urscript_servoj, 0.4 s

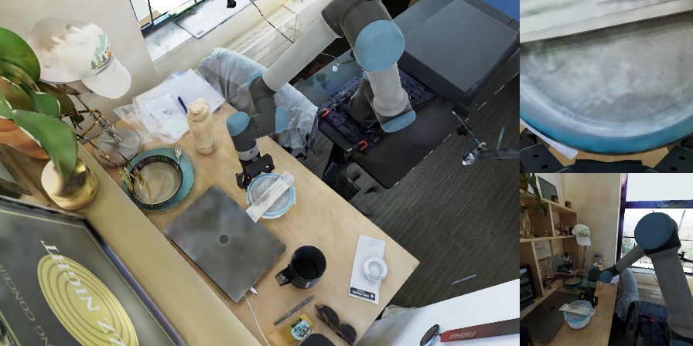R joints -207 -63 111 -128 -67 -112, 568 -29 28, 5 42 -91, 99 -11 0, 85. Camera 935 387 1208, -30 -34 -89, -75 67 0
servoj([-3.6113, -1.1038, 1.9316, -2.2409, -1.1632, -1.9614])
rq_move(1)

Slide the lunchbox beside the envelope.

servoj([-3.4235, -1.1018, 1.9094, -2.1567, -1.1945, -2.1204])
rq_move(0)
